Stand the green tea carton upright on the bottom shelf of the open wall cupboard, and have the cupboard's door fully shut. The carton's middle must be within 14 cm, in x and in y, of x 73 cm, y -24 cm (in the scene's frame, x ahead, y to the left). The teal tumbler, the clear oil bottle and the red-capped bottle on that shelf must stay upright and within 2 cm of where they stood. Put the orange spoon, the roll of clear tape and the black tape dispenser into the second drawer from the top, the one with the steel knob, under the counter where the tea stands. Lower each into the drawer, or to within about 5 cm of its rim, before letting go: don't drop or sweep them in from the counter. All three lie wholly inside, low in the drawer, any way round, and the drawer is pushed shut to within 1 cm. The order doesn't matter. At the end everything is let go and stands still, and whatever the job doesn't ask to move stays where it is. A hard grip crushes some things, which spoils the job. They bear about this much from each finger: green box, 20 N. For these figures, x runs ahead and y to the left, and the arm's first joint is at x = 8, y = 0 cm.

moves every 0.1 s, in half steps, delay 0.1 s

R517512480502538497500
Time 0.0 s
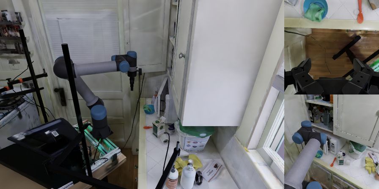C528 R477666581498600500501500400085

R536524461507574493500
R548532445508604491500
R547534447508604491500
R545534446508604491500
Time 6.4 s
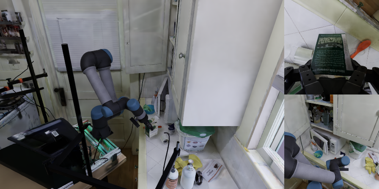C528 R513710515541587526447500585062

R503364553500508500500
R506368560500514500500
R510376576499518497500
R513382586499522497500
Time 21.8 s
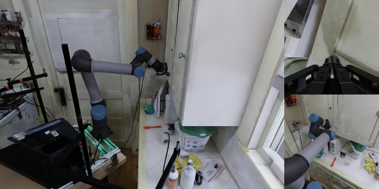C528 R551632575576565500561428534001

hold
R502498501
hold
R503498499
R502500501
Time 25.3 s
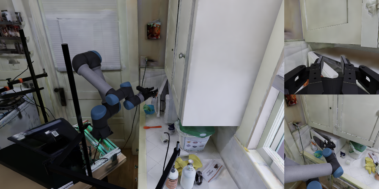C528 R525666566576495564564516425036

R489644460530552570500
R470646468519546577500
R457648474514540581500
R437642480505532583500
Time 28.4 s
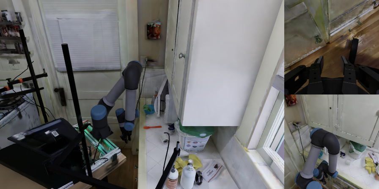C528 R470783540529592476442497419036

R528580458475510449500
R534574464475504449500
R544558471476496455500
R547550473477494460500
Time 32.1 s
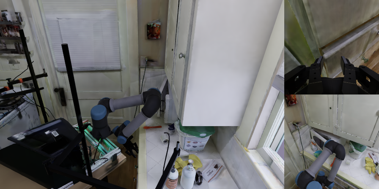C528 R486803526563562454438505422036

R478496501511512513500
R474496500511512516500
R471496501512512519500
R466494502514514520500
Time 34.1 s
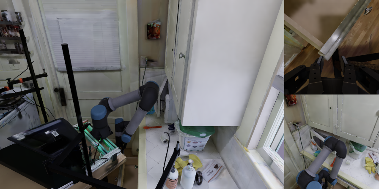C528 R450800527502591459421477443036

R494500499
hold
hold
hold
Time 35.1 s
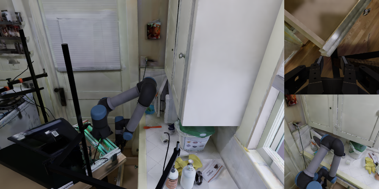C528 R451792531503592461424477439036

R572390535511468502500
R579372532514464499500
R578370526516464500500
R570364520516466500500
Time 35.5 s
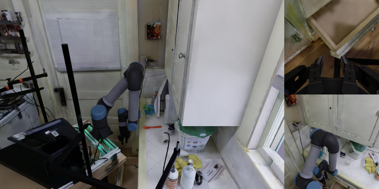C528 R463771537509595470439482423036

R565362516516466500500
R559358515515466498500
R556358511515464498500
R561360512514460497500
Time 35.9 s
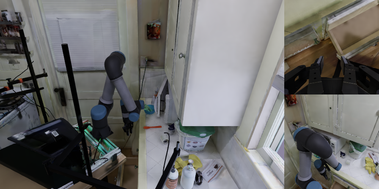C528 R475743540514598484460491409036

R566362510513454498500
R589378512511446497500
R609392510509442501500
R632434510506444501500
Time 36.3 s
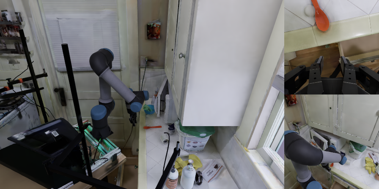C528 R489724542517598495487497401036

R642464510505448503500
R627500507503464502500
R605514505503478502500
R568522504502492501500
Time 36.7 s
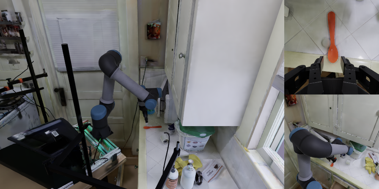C528 R511721543516599502512500401036

R549520504
R522510502
R511504502
hold
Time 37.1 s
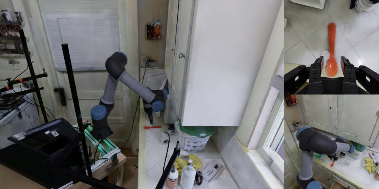C528 R517724543516599502514500401036

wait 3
R504512500
R507526500
R509544501
R508550502
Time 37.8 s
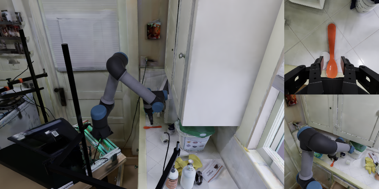C528 R518727543516599502514500401036

R507550504500498500500
R505544503
R503532502
R502524501
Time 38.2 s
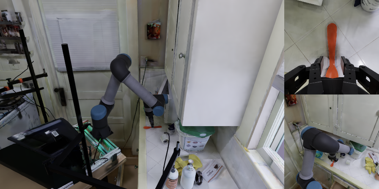C528 R520735544517599502515500401036

R500514500
R500512500
R497506501
R497504501
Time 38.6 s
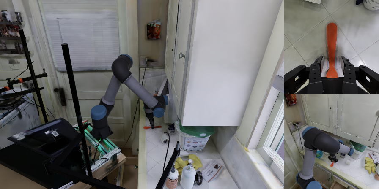C528 R520737544516599502515500401036

hold
hold
R498502499500500500464
R500502500500500500464
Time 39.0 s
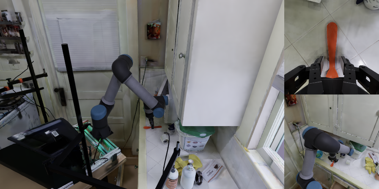C528 R520737544516599502515500401027

R500500500500500500465
R500500500500500500480
R500500500500500500486
R500500500500500500486
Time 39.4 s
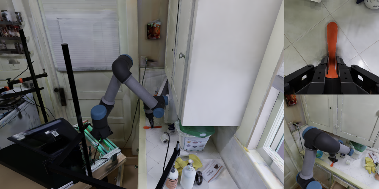C528 R519737544516599502515500401014

R500500500500500500486
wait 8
R496482500
R493462500
R478432498
R464416497499498502490
R431408493497490501490
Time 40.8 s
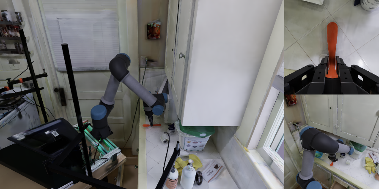C528 R516727544516599502515500401014

R405410491496484500490
R376430488490466496490
R367448484484452495490
R377490483476430497490
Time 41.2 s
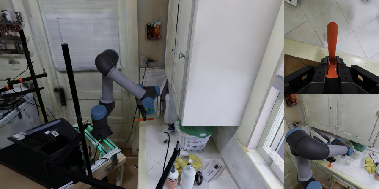C528 R493714541517599499538493408014

R393514484472420499490
R421552484471414506490
R438570483469414509490
R459596482468416513490
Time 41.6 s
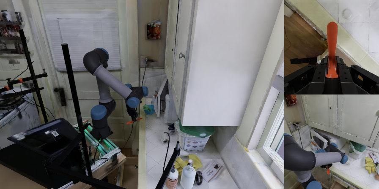C528 R480721539517598491575482436014

R466606484466416517490
R475624480465420519490
R477632476461420518490
R485640467457430516490
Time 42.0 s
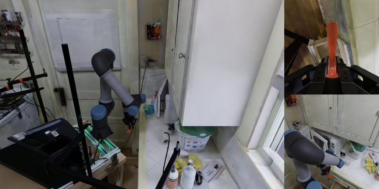C528 R475746534515596475598483493014

R491638461457436513490
R497634447454450507490
R500630439451456503490
R500620423448472494490
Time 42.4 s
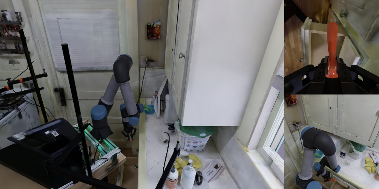C528 R475767526521587456596489525014

R499612413448482489490
R494580419455496486490
R489558430462502486490
R490530452474506489490
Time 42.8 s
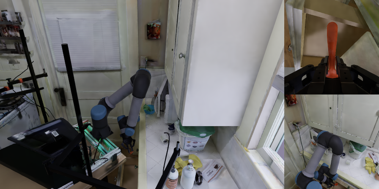C528 R475783512531569435594490534014

R490522463482504491490
R495508485492504498490
R497504493
hold
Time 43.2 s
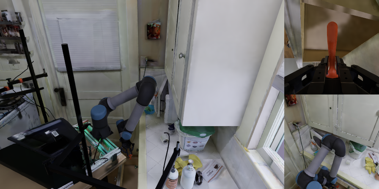C528 R473786508532563429594489532014

hold
hold
hold
R501508494
R505518489
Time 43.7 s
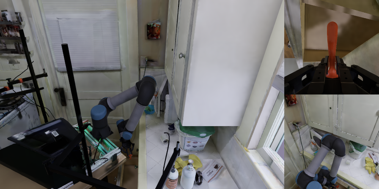C528 R474786507532563429594489532014

R509534482
R511542478
R513548475
R514548473
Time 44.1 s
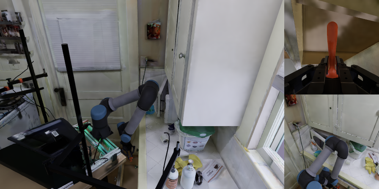C528 R475793504532563429594489532014

R514542478
R510536480
R507526488
R505520489
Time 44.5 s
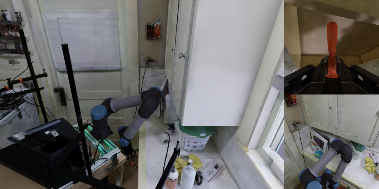C528 R477799500531563429594489532014

R503510495500498500530
R501504498500500500530
R500502500500500500530
R500502500500500500520
